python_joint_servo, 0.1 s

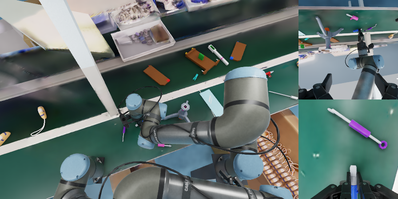R joints -14 -114 -110 -47 90 317, 268 119 20, 0 1 -100, 88 48 1, 15. L joints -191 -137 -44 -156 137 24, -50 -188 296, 82 49 -30, -48 87 11, 88. Camera -80 39 1008, 46 1 -89, -1 -100 -2
right.servo_j([-0.252, -1.995, -1.913, -0.817, 1.571, 5.526])
right.gripper.move(0.015)
left.servo_j([-3.333, -2.386, -0.762, -2.720, 2.386, 0.424])
left.gripper.move(0.088)

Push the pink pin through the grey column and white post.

right.servo_j([-0.252, -2.000, -1.916, -0.812, 1.571, 5.527])
right.gripper.move(0.000)
